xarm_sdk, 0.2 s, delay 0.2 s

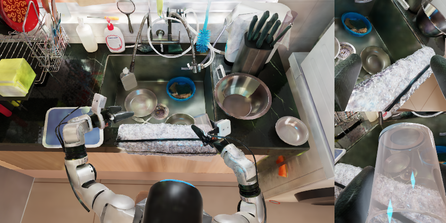R 353 -63 125, 73 65 -19, 60 -75 -27, 57. L 357 234 145, 66 -65 -39, -44 -75 50, 78. Camera -5 -6 862, 47 10 -88, 15 -99 -3
right.set_servo_cartesian([352.8, -63.2, 125.2, -124.9, -70.5, -14.9])
right.set_gripper_position(622)
left.set_servo_cartesian([356.8, 233.6, 145.5, 127.8, -50.6, 14.5])
left.set_gripper_position(847)

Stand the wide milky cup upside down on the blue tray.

right.set_servo_cartesian([358.7, -9.7, 129.4, -113.1, -76.4, -21.2])
right.set_gripper_position(171)
left.set_servo_cartesian([356.0, 209.2, 149.7, 120.3, -49.6, 15.5])
left.set_gripper_position(848)
